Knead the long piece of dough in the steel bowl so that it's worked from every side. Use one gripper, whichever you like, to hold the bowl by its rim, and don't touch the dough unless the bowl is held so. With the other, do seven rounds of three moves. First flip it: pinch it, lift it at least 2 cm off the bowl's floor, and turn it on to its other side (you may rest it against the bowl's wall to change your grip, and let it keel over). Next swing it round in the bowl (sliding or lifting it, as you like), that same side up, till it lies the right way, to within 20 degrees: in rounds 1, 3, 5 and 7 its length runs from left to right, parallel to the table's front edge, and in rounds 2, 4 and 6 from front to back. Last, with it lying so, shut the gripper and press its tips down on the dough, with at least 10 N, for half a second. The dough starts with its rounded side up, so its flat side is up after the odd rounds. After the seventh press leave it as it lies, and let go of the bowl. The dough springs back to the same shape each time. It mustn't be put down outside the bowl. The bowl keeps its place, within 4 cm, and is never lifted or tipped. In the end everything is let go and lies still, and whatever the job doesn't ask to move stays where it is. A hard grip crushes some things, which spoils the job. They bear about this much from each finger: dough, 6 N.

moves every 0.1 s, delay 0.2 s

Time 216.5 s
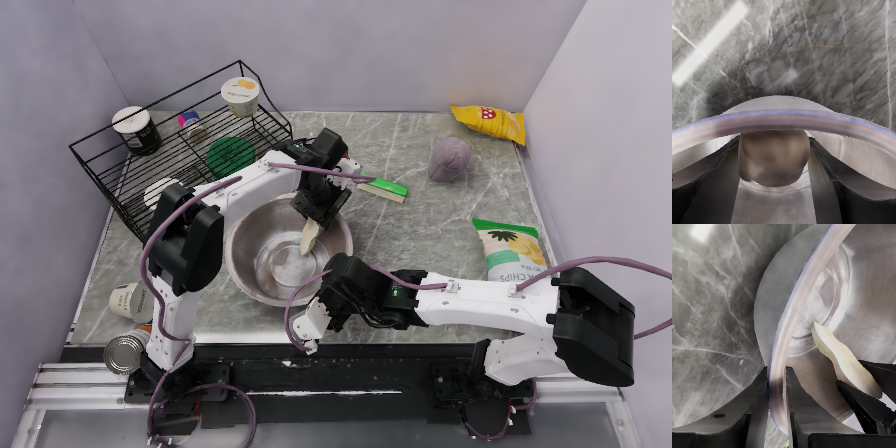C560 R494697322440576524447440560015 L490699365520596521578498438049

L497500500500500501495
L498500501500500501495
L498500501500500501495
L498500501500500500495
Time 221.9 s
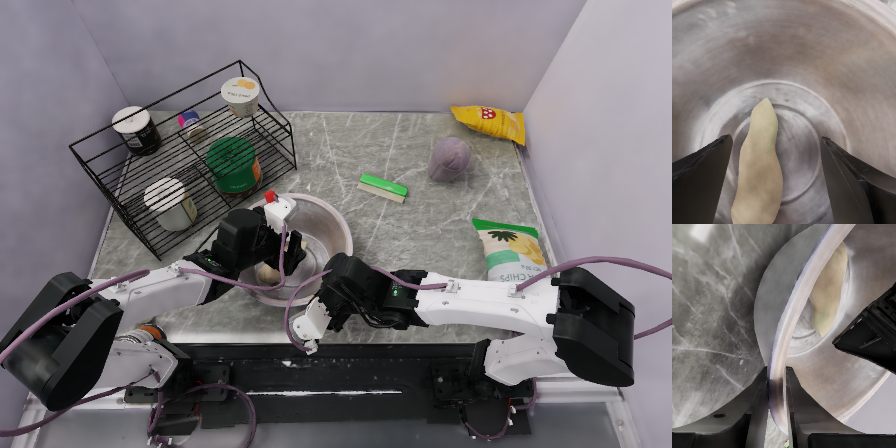C560 R494697322440576524447440560015 L476699350555556562579489440073

L492502487486503522500
L494501489487504521500
L492507487487503519500
L490509487488503518500
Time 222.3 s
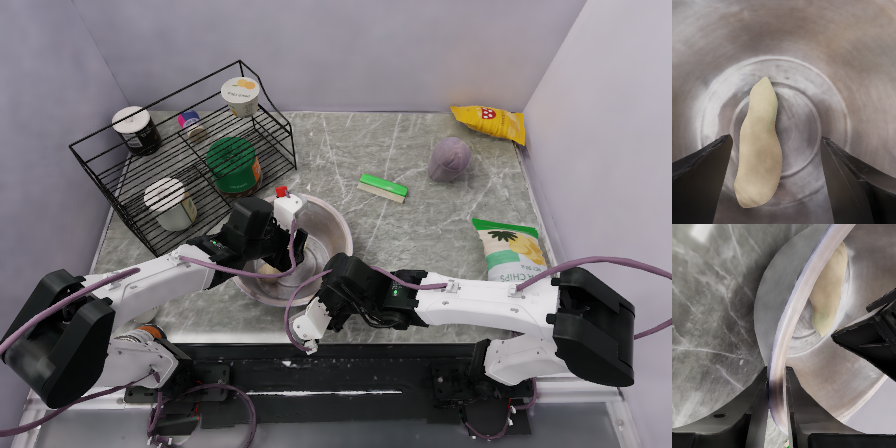C560 R494697322440576524447440560015 L476698348547570554579493440073

L492505490492503514500
L495501494495503511500
L497499495498503508500
L497498497499503507500
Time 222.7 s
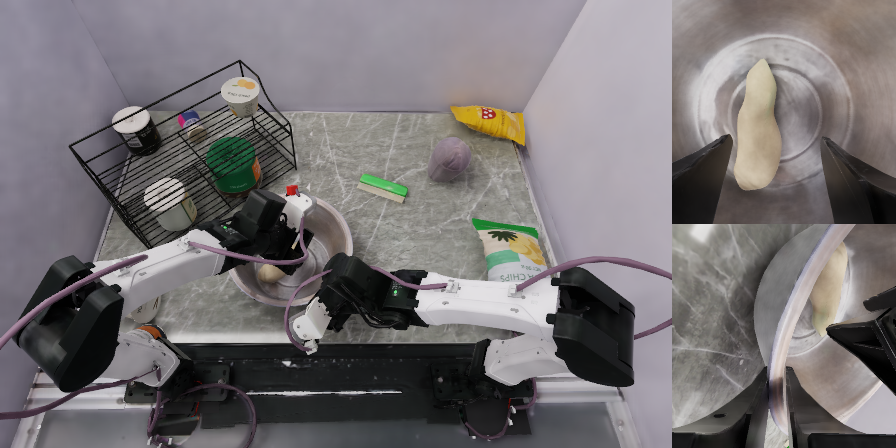C560 R494697322440576524447440560015 L475700346540579546580495440073

L498498497500503506500
L498497498500502506500
L498497499500502505500
L498497499500502505500
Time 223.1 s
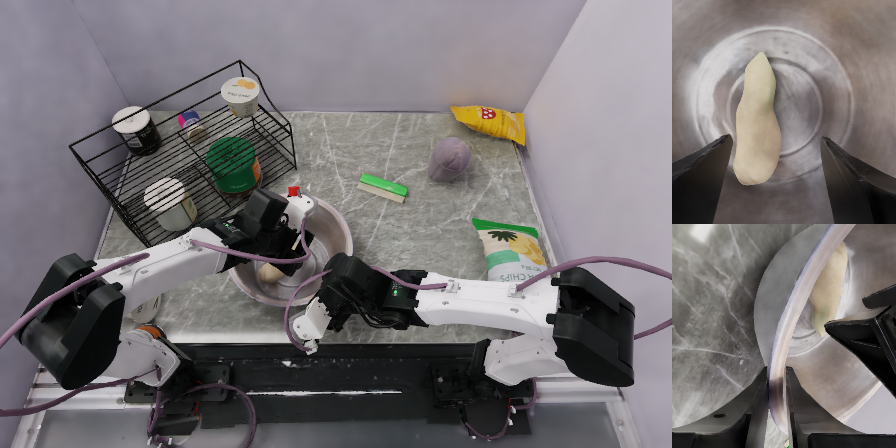C560 R494697322440576524447440560015 L474701345539580545579495439073

L498497500501502504500
L498499499500502503500
L498501499
hold
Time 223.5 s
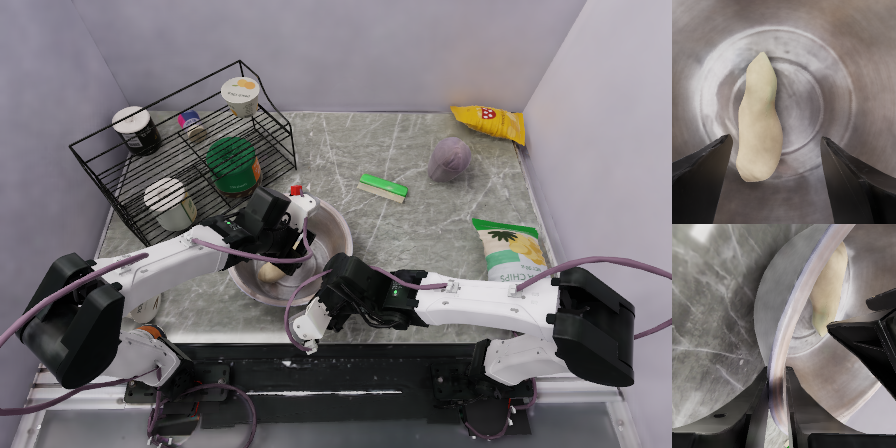C560 R494697322440576524447440560015 L474700345537582544578498438073

hold
hold
hold
hold
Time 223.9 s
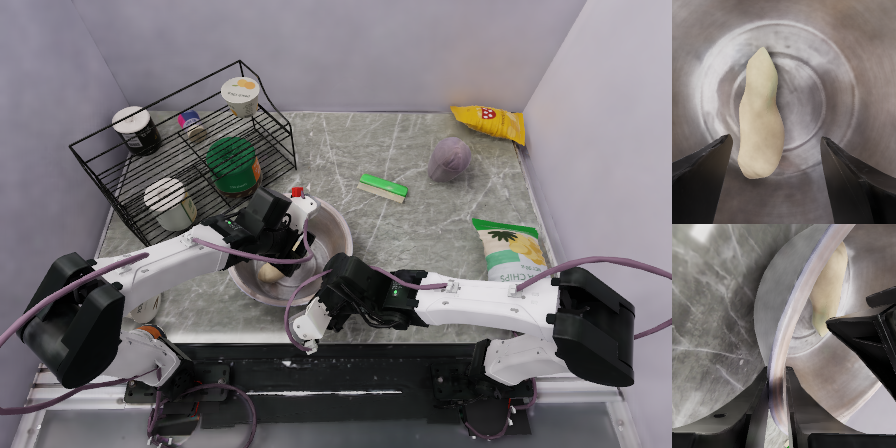C560 R494697322440576524447440560015 L474700345536582544578499437073

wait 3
L500500499
L499501499500501500500
L496503498499501501500
L493505497498502502500
L490509497497502503500
L487513496496502503500
L485519495495502503500
L485523493495502503500
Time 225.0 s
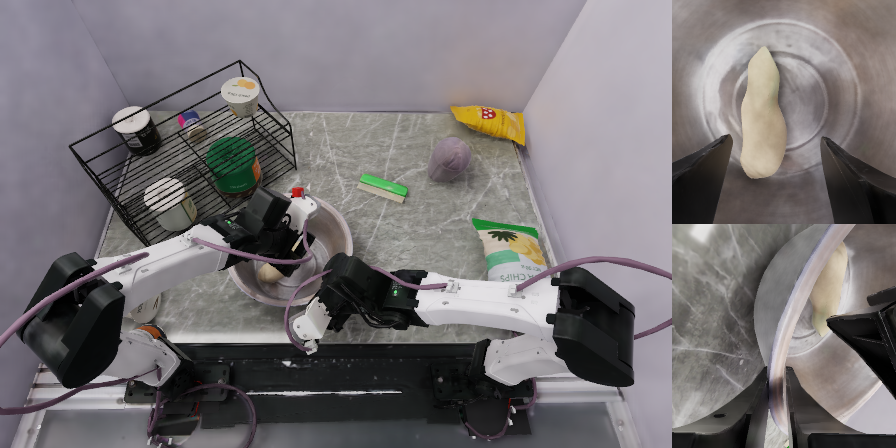C560 R494697322440576524447440560015 L473701345535583543577500436073

L485528491494502503500
L487531491494502503500
L491528494496501501495
L494525496498501500495
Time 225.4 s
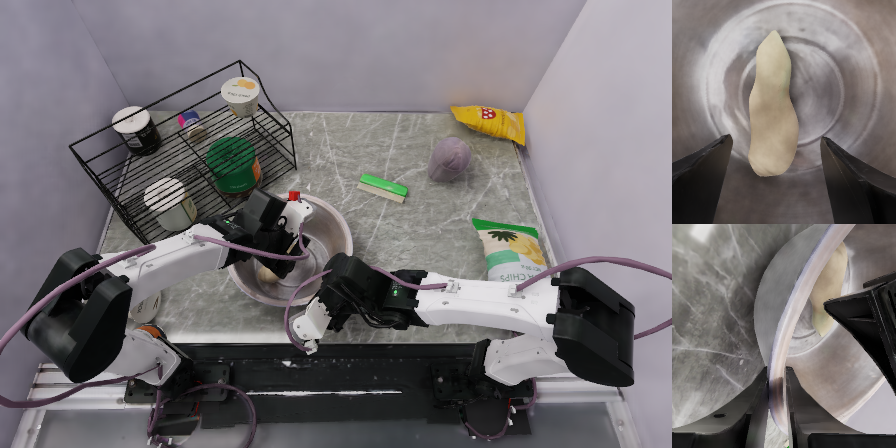C560 R494697322440576524447440560015 L469706345532586540577501436073

L496521496499501499495
L497519496499500499495
L497516496498500499495
L496514495498500499495
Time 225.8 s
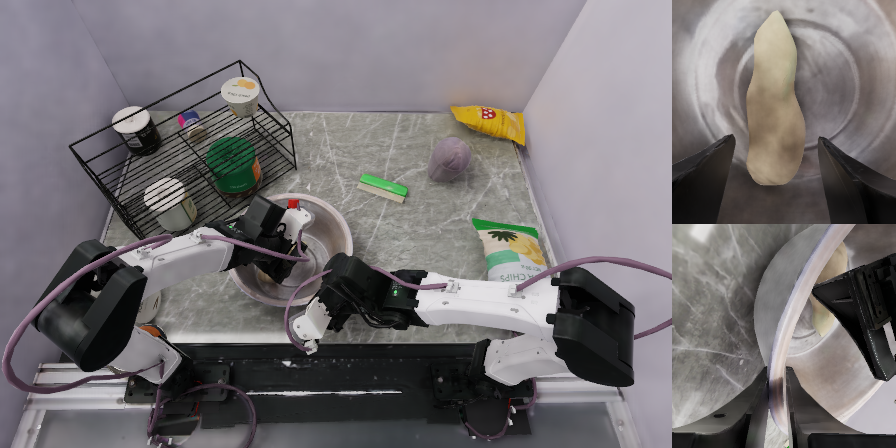C560 R494697322440576524447440560015 L468712344531587538576501435067

L496511495498500499495
L496509494498500499495
L496508494498500499495
L496508494498500499495
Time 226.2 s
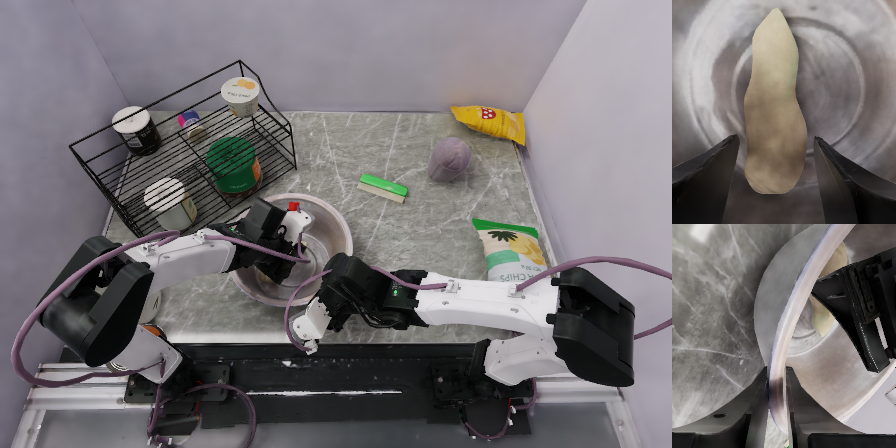C560 R494697322440576524447440560015 L468714344531587538576501435060

L496508494498500499495
L496508494498500499495
L497506495498500499495
L499503497499500499495
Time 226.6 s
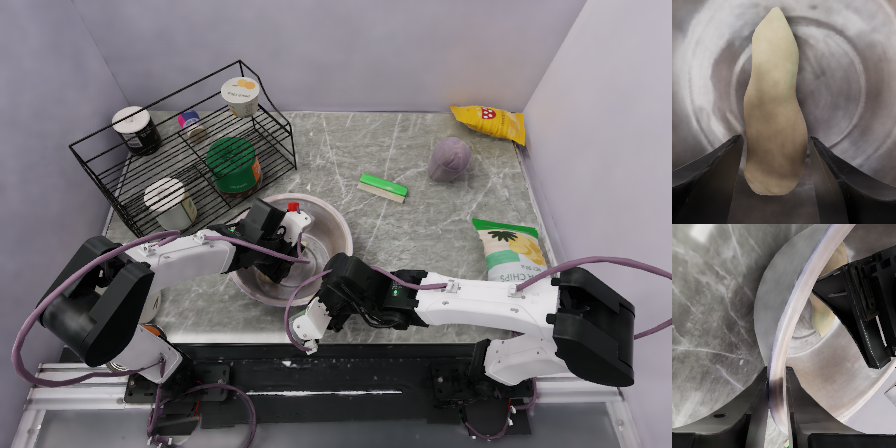C560 R494697322440576524447440560015 L467715343531587538576500436054

L501500499500501499495
L500500500500500500495
L500499500500500500495
L500500500500500500495
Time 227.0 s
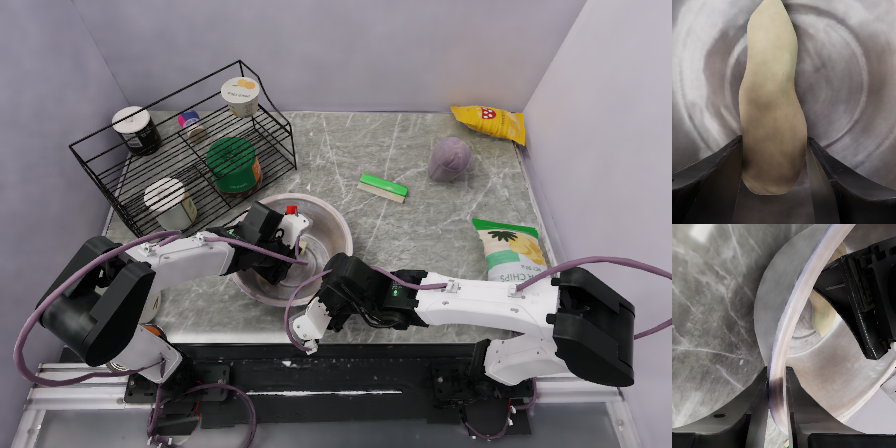C560 R494697322440576524447440560015 L467716343532587537576499435048

L500499500500500500495
L500499500500500500495
L500500500500500500508
L499499500
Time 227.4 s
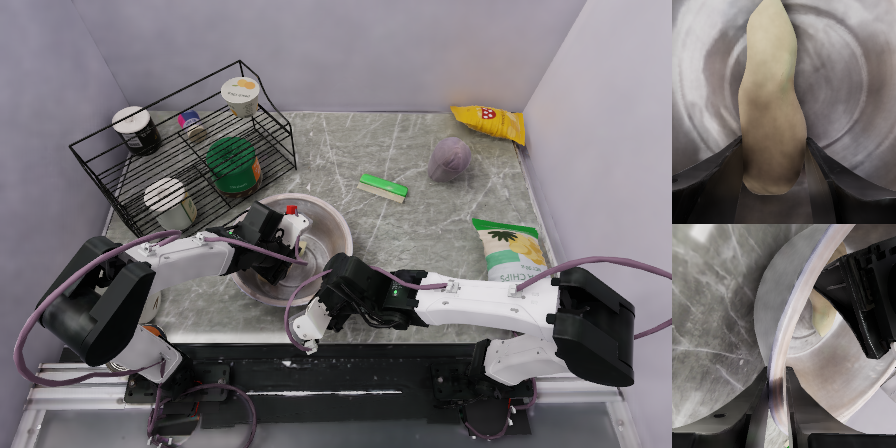C560 R494697322440576524447440560015 L467716343532587536576499435046

L498498499499499501500
L498496499499497501500
L498494499499495501500
L498492499499490501500
L498490499500486501500
L500488497500480501500
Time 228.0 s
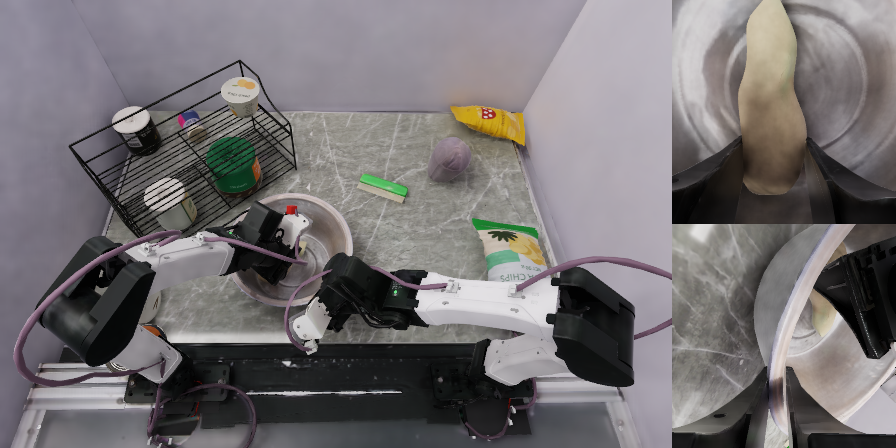C560 R494697322440576524447440560015 L467716343532587537577499436046

L500486497500476501500
L503485495501472501500
L504485496502469500500
L505485497503467500500
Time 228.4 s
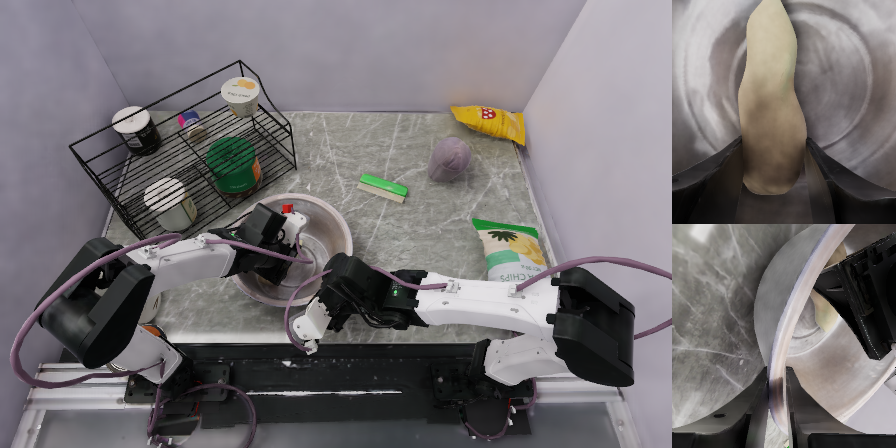C560 R494697322440576524447440560015 L467715341524589540586499449046

L506485498503466499500
L507486498504466499500
L508486499504467499500
L508488501504470500500
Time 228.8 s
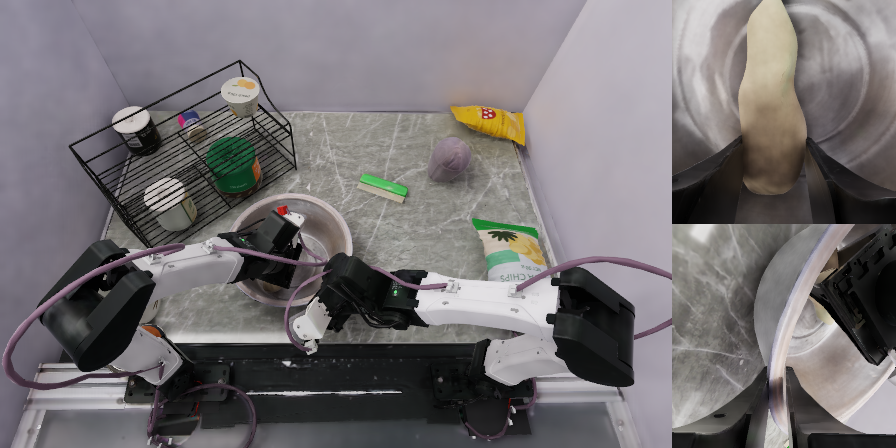C560 R494697322440576523447440560015 L468715338512589544596499473046

L507490502504472501500
L505492503504477502500
L504492502504481502500
L503491503504486502500
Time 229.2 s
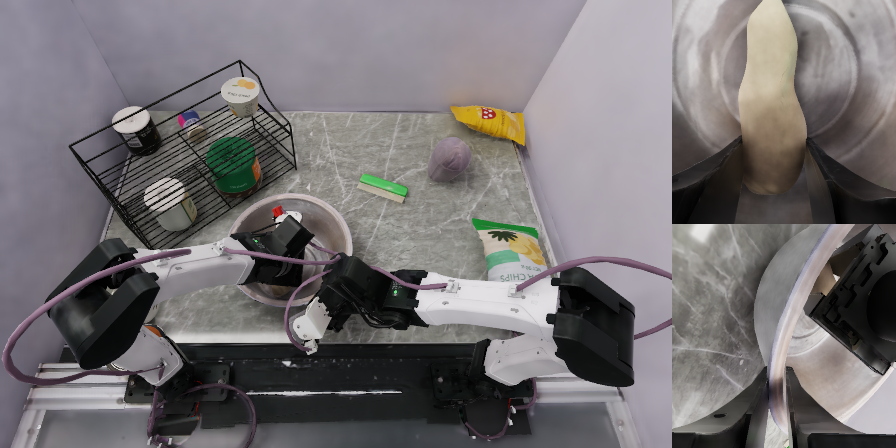C560 R494697322440576523447440560015 L472714336503589546600499496046

L503491505505489502500
L502491506505492502500
L501491506505494502500
L501491506504496502500
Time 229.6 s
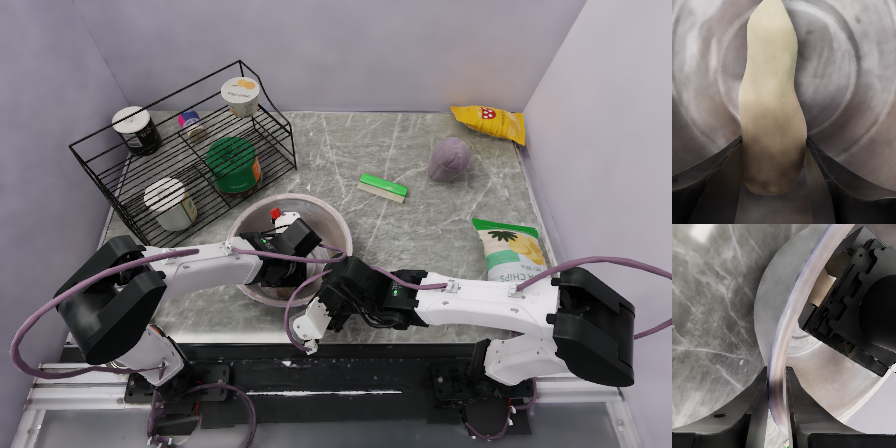C560 R494697322440576523447440560015 L473713336499589546600499505046

L501491506504497502500
L502492507505497502500
L503494507505497501500
L501502505503498501500
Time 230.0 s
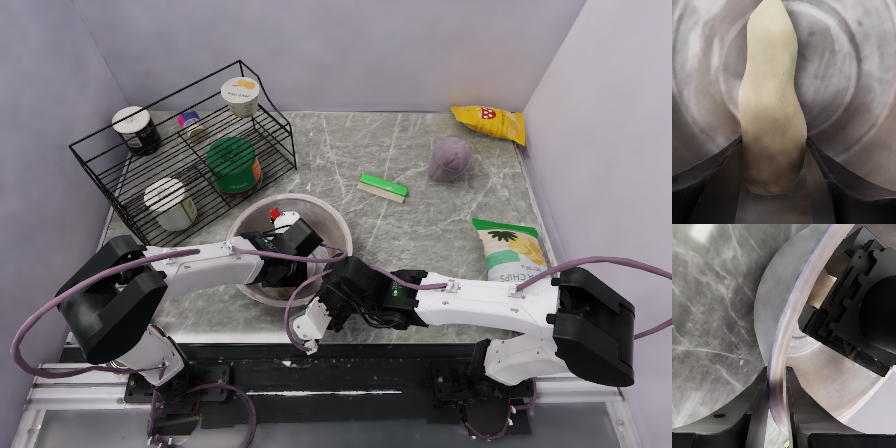C560 R494697322440576523447440560015 L473712336498588547600499507046

L500507503
L499509502
L498510502502499501500
L498507502502499501514
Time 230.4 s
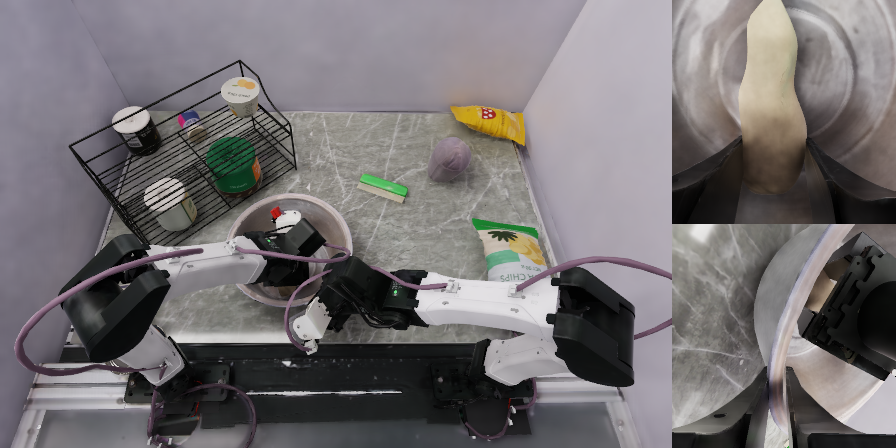C560 R494697322440576523447440560015 L473713337496588547600500508046

L497507501502499501513
L497506500501499501510
L496506498
L495506497
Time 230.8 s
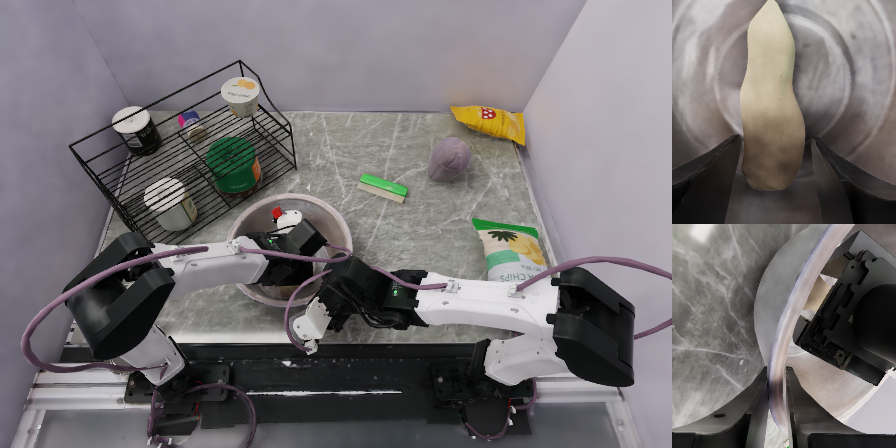C560 R494697322440576523447440560015 L474714338497587549600499508059

L495506497
L494505495499500503500
L494502494497501503500
L495495494496502503500
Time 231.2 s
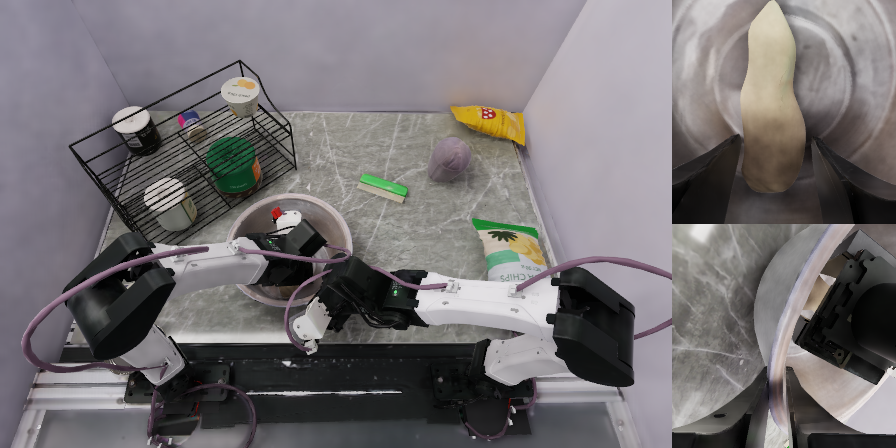C560 R494697322440576523447440560015 L473714337496587549600500509059

L495489492494503503500
L496479493493504502500
L498470495493505501500
L501465496494505499500
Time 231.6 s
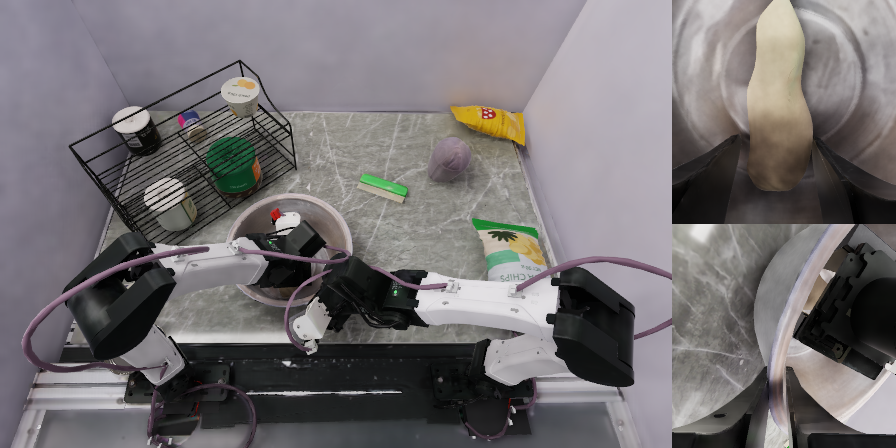C560 R494697322440576523447440560015 L472714336494588547600502509059

L501463498494505498500
L500467500496504498500
L500473500497503498500
L499481498497503498500
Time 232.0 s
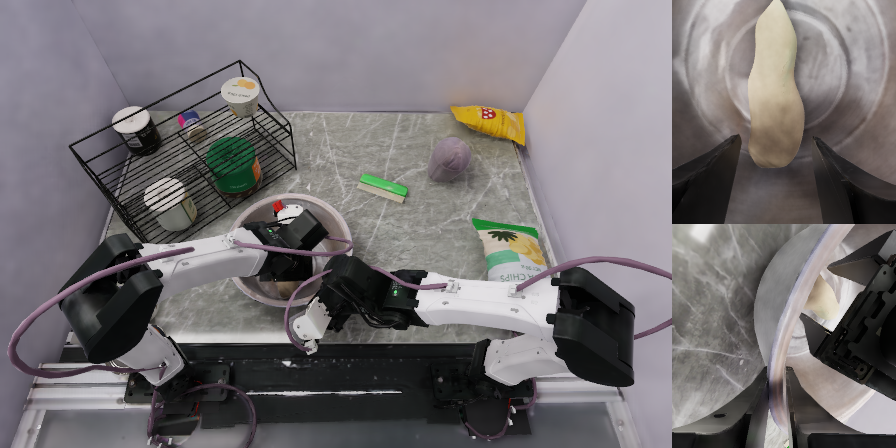C560 R494697322440576523447440560015 L473706337495589545600502506059

L499485497497503498500
L500486498498503497500
L501486500499502497500
L501486501499502497500
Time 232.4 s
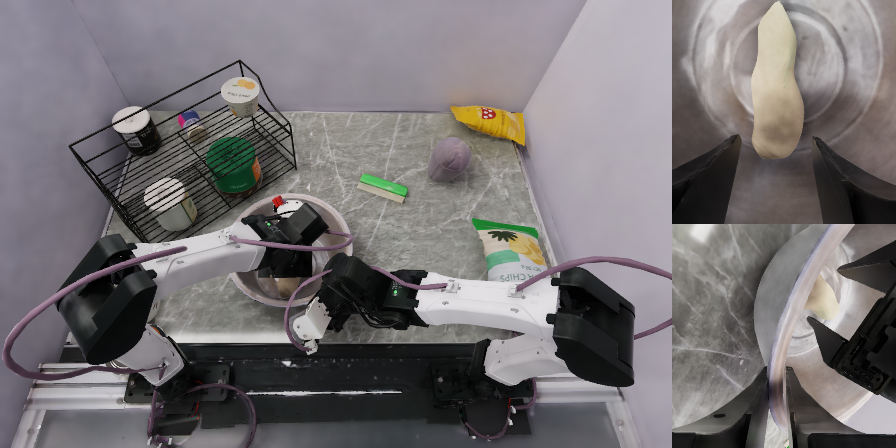C560 R494697322440576523447440560015 L473705337495590543600503505059

L501486501499502497500
L501487501500502497500
L501492499
L500498498
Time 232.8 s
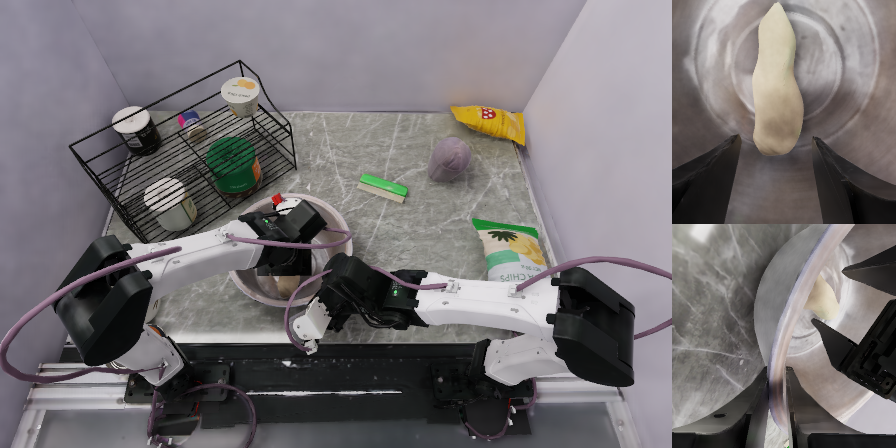C560 R494697322440576523447440560015 L473702337497590543600501505059

L500502498
L500502499
L500502500
L500502500
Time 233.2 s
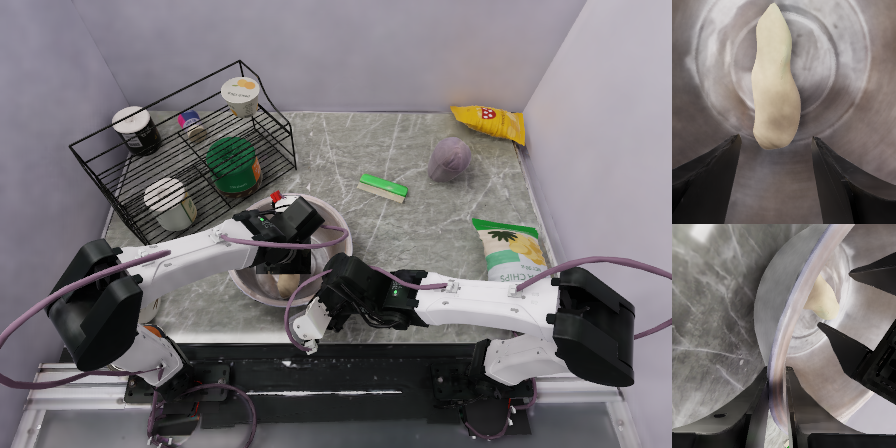C560 R494697322440576523447440560015 L473701337499590543600500503059

L500502501
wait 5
L501503500499500500460
L501504499498500500460
L501506499496499500460
L501507498495499500479
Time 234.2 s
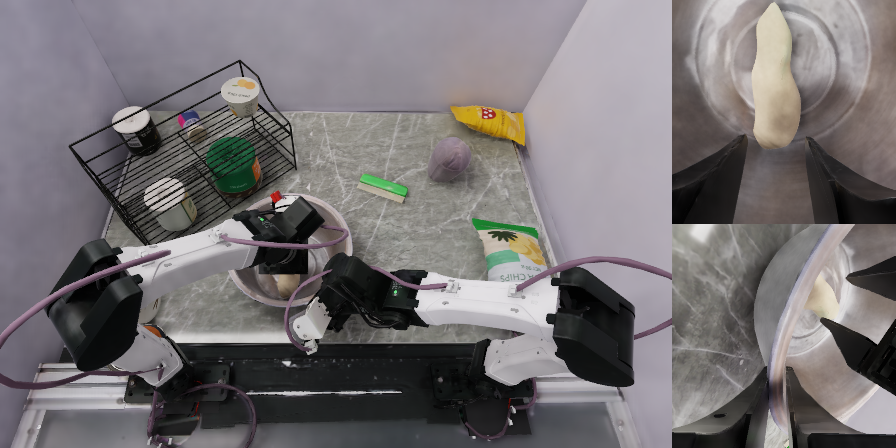C560 R494697322440576523447440560015 L473701337498591542600500503021

L501507499494499500485
L501507498494499499500
L500507498494499499500
L500507497494499500500
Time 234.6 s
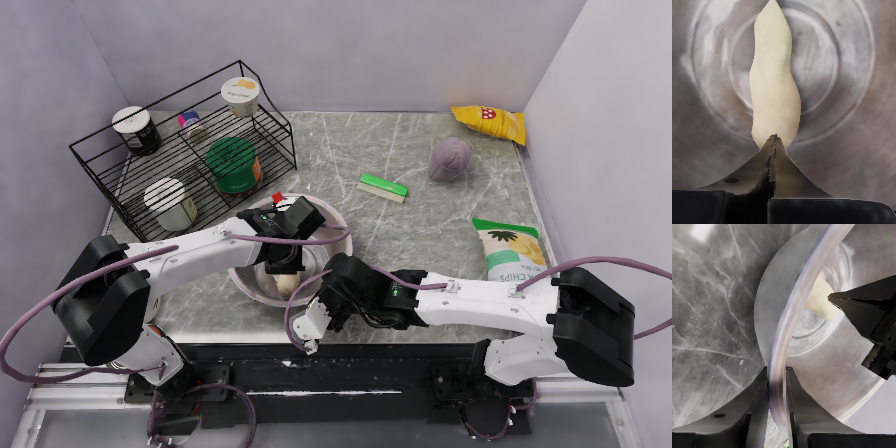C560 R494697322440576523447440560015 L474703337498592539600500504000

L500507497494499500500
L500506498495499500500
L500505499496499500500
L501505500498499499500
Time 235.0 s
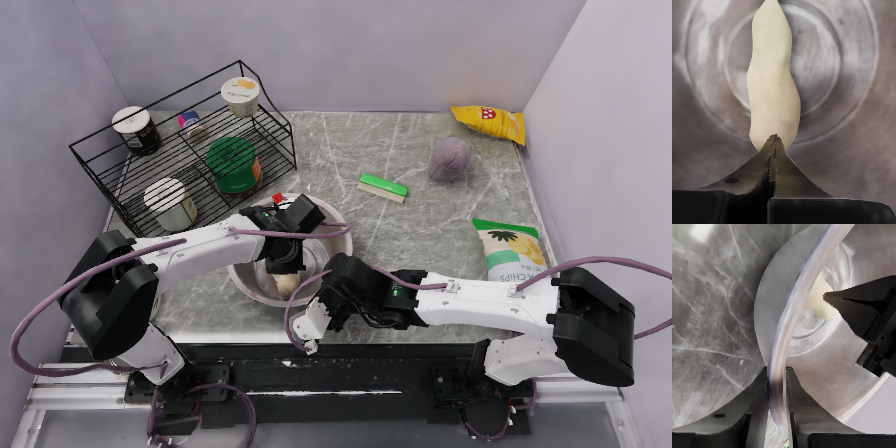C560 R494697322440576523447440560015 L474705337498594535600500505000

L502509501
L503513501500499498500
L500520497
L497527492
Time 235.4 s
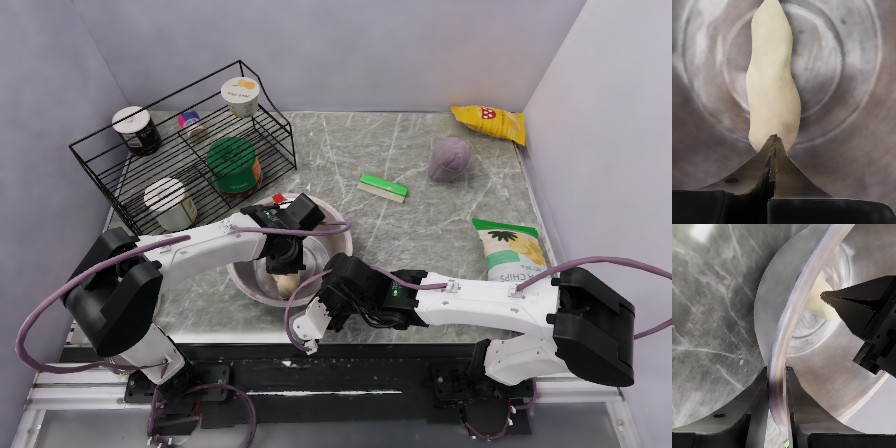C560 R494697322440576523447440560015 L474706337499594535600500505000

L491534483
L489535479
L486535475498499501500
L481539471494499504500
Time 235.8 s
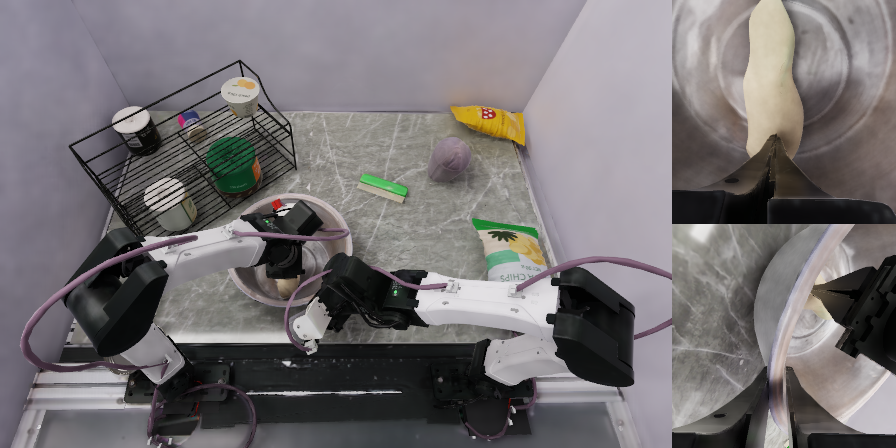C560 R494697322440576523447440560015 L473710336502593538600496505000

L481539472491499507500
L481538472490499508500
L483536474490499508500
L483536474490499508500
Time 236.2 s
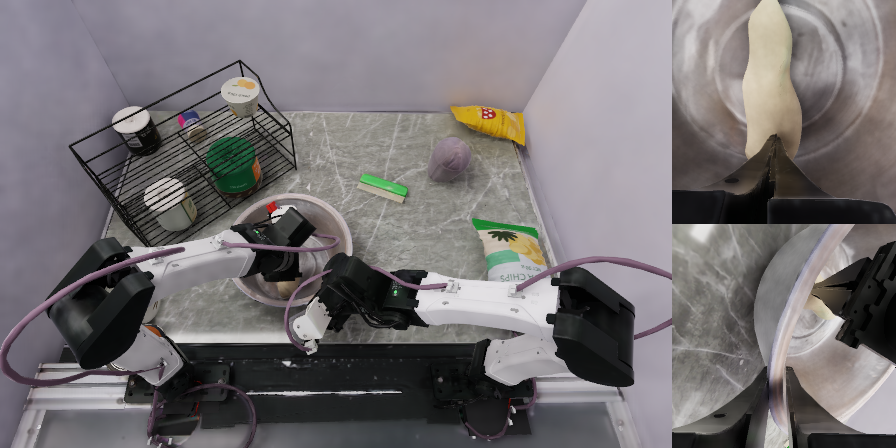C560 R494697322440576523447440560015 L473710336505591542600492505000

L483536474489499509500
L483536474489499509500
L483536473489499509500
L481538472489499509500
L480536471488499510500
L479534471487500511500
L482524476486500511500
L485515481485500512500
L489503486485500511500
L493490490485500509500
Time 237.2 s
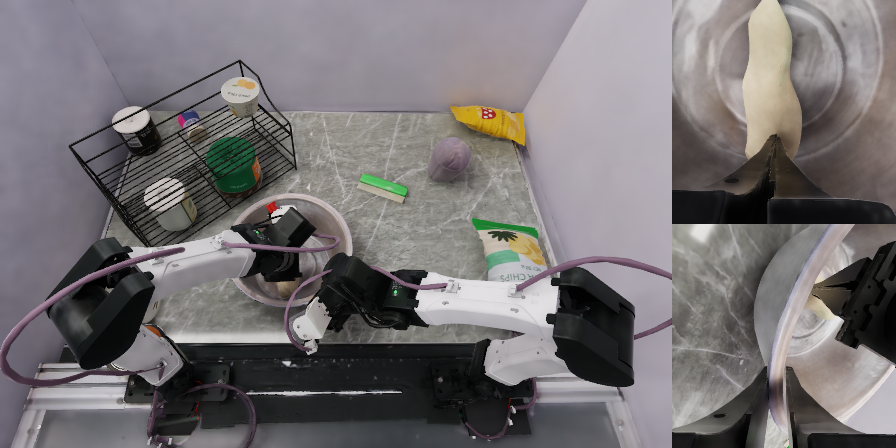C560 R494697322440576523447440560015 L473710336504591541600494505000

L495483492487500506540
L497477495489500503540
L497481496491500502540
L497488496492500502536
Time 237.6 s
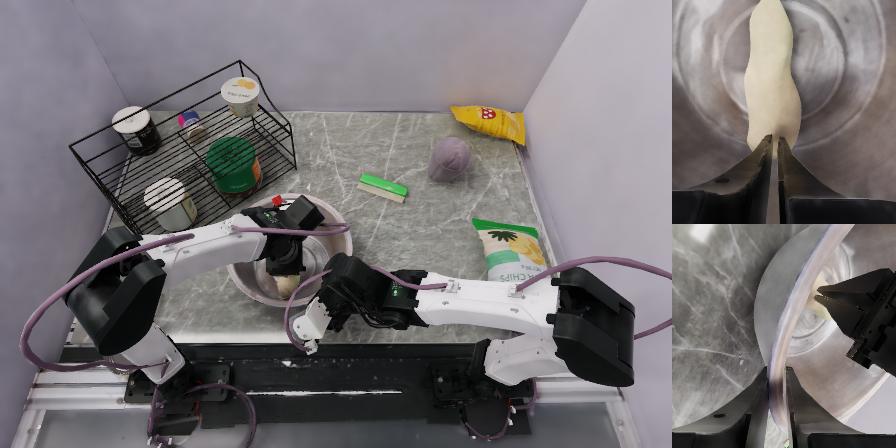C560 R494697322440576523447440560015 L474704337499595533600499506038

L496496494493500502532
L495501493494500502519
L495503493495501502500
L496502495497501502500
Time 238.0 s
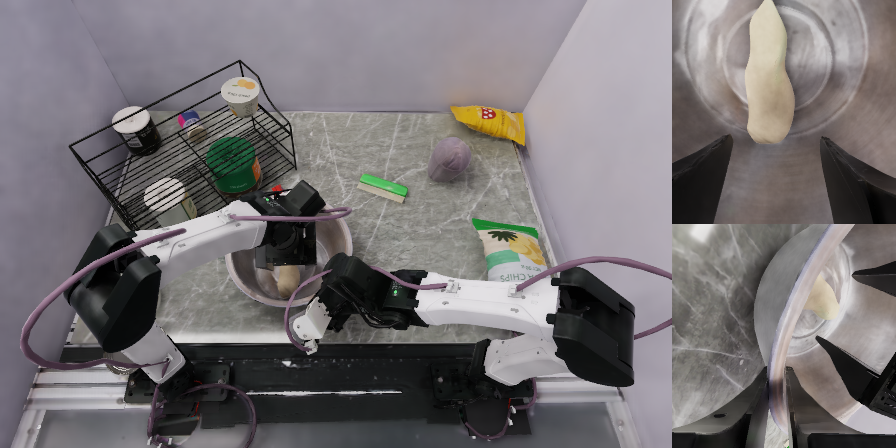C560 R494697322440576523447440560015 L474701338499596529600499506074

L497502496497501501500
L498502496
L498502497
L499502498
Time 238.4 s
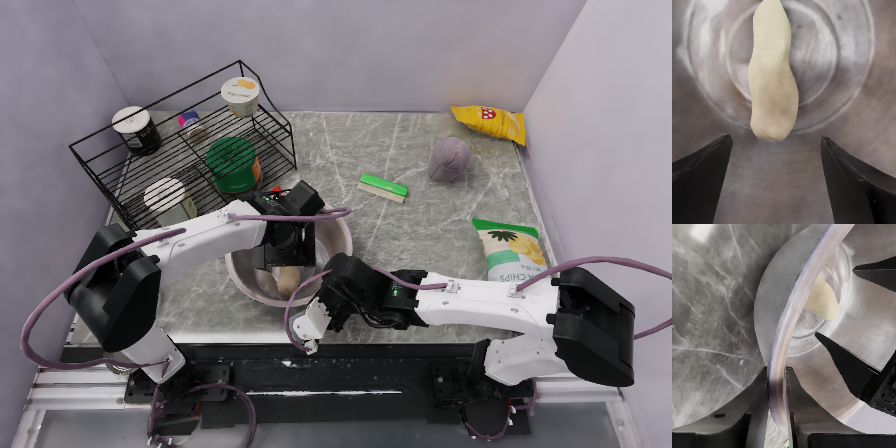C560 R494697322440576523447440560015 L474701337499596527600500506074

hold
hold
hold
hold
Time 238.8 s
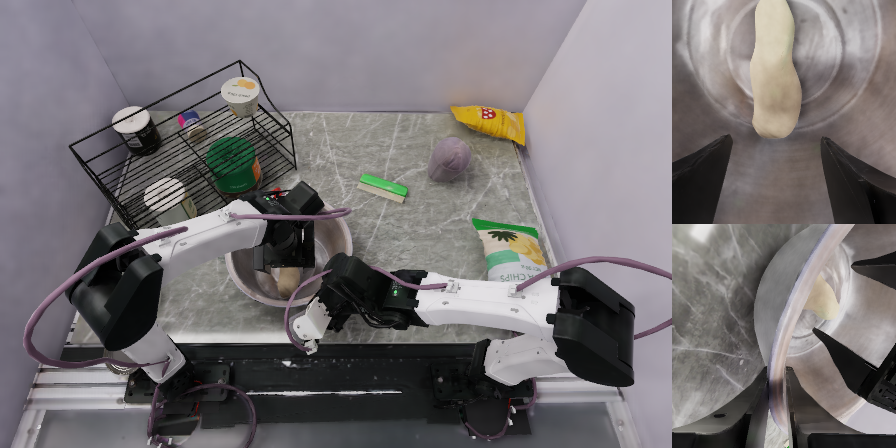C560 R494697322440576523447440560015 L473701336498597525600501505074

L501500500499500500500
L501501499498500500500
L501504499496501499500
L501506498494501499500
L501511499493501499500
L502513500492501499500
L502518500493501499500
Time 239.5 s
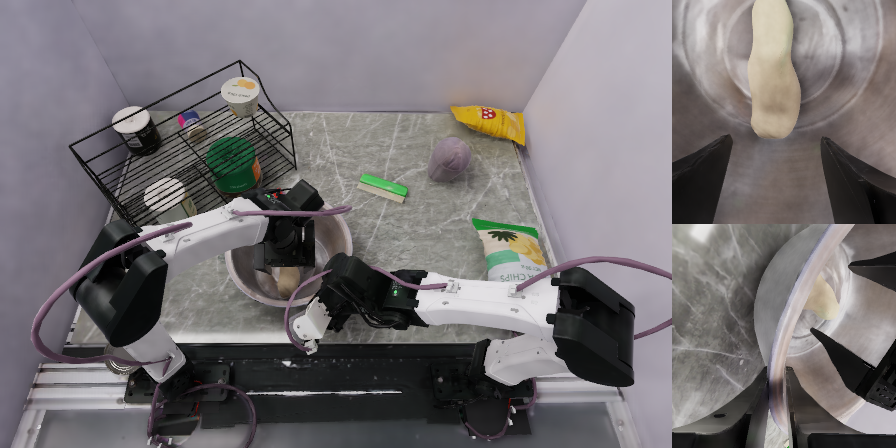C560 R494697322440576523447440560015 L474703337499598521600500505074

L502521501494501499500
L503522501496501498495
L503522503499500498495
L502521501500500498495
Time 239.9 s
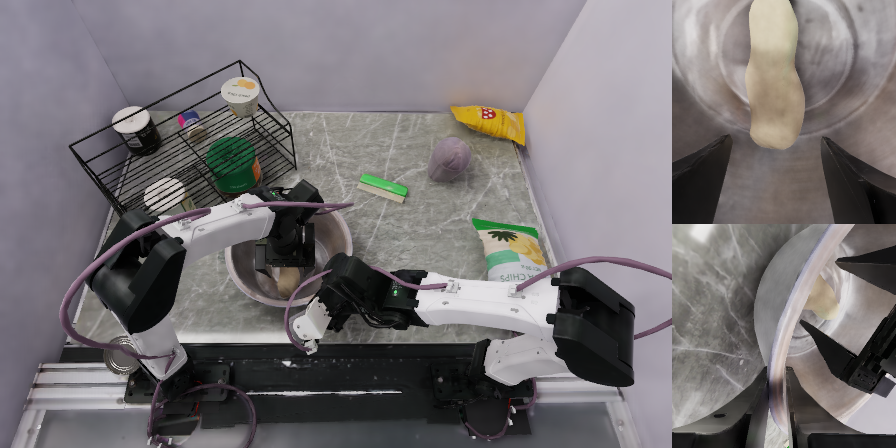C560 R494697322440576523447440560015 L473709337498599513600502505071

L500521498500500499495
L498518496499500500495
L498515496499500500495
L498511497499500500495
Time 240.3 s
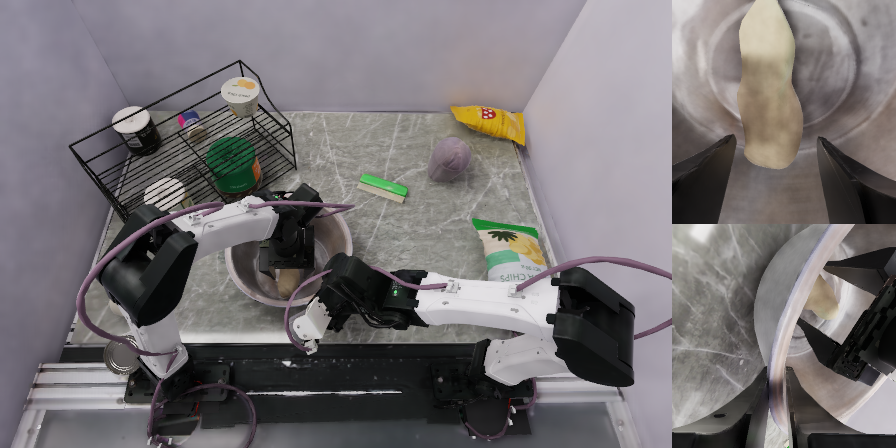C560 R494697322440576523447440560015 L474713337498599513600501505065

L498509496500500500495
L498508496500500500495
L497507496500500501495
L498506496500500500495
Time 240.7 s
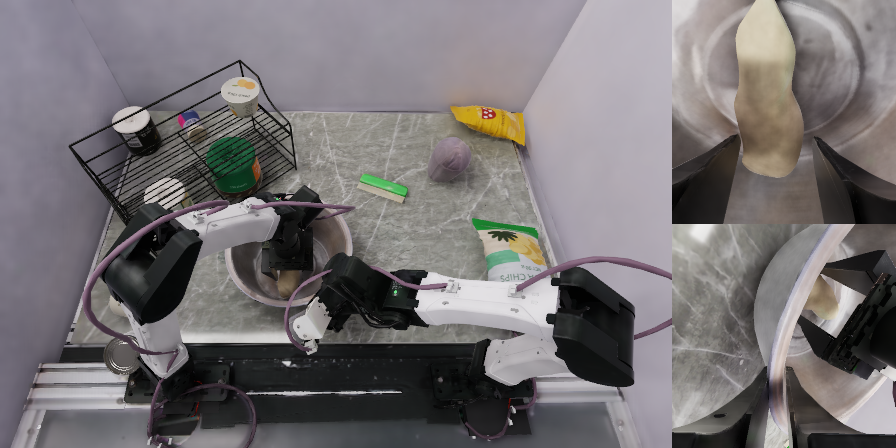C560 R494697322440576523447440560015 L474714337499599513600501505059

L498506496499500500495
L499505496499500500495
L500502498500500500495
L500501500500500500495
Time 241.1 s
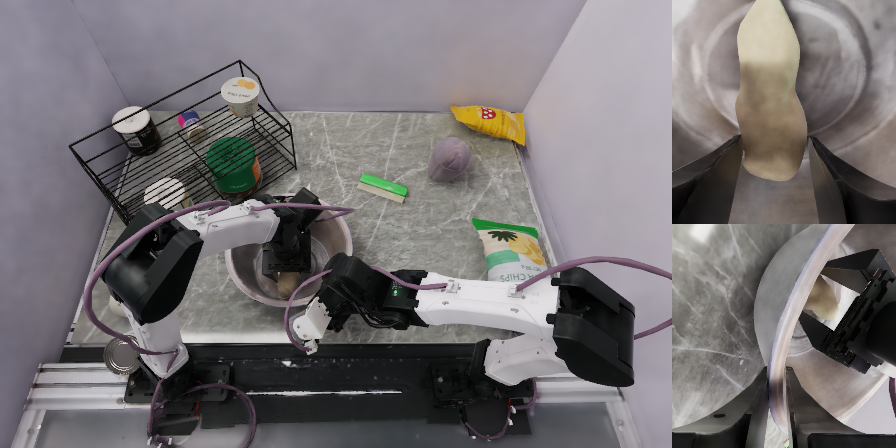C560 R494697322440576523447440560015 L473715337498599512600501505052

L500501499500500500495
L500500499500500500495
L500500499500500500495
L500500499500500500495
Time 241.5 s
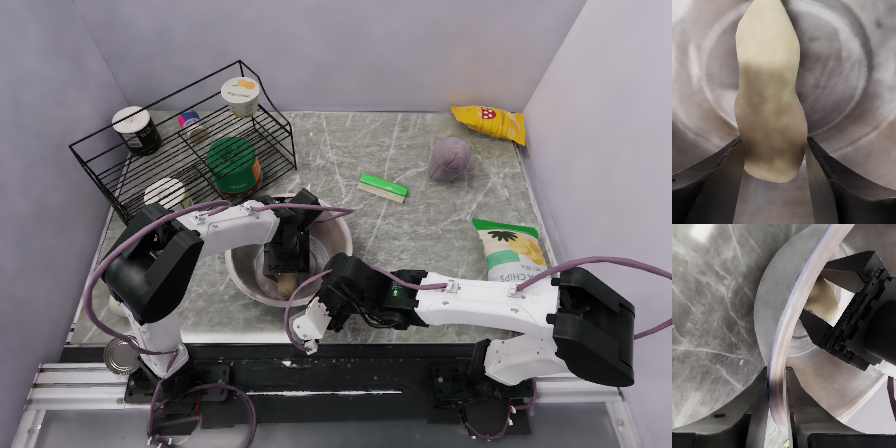C560 R494697322440576523447440560015 L473716337499599512600501505048

L500500499500500500495
L500500499500500500508
hold
L499500499
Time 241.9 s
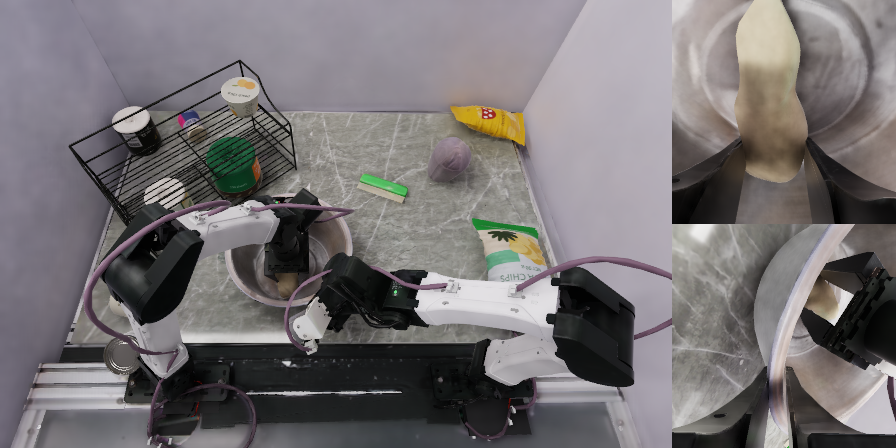C560 R494697322440576523447440560015 L473716337499599512600501505045

L498499499500501501500
L498495499501501501500
L497491499502502502500
L498485500505503501500
L498478502507504501500
L498472505511506501500
L501466508514508500500
L502462511518510499500
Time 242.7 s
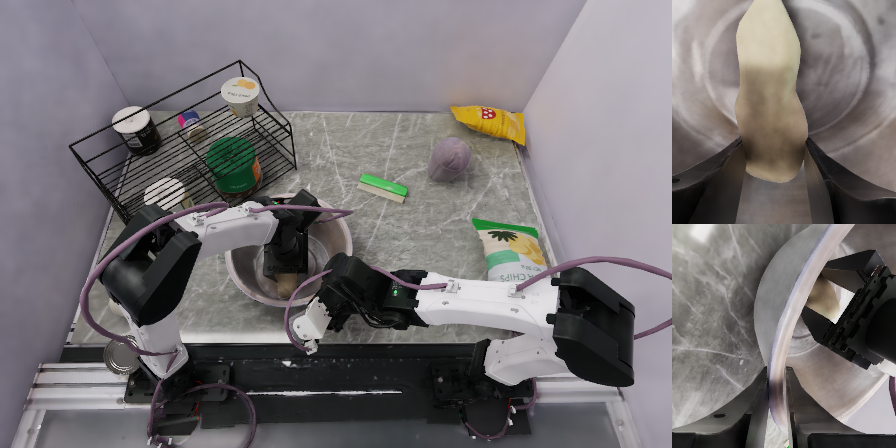C560 R494697322440576523447440560015 L473714336499599515600501503045

L503461513521511498500
L505461516524513497500
L509460520527514496500
L513461524529515494500
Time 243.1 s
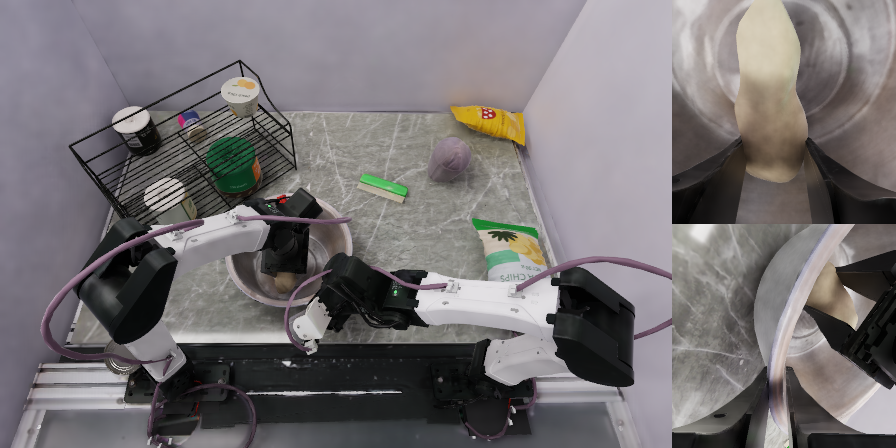C560 R494697322440576523447440560015 L473707337502596527600499494045

L517462528531515492500
L519463531532515490500
L522462533532515489500
L525459536533515487500
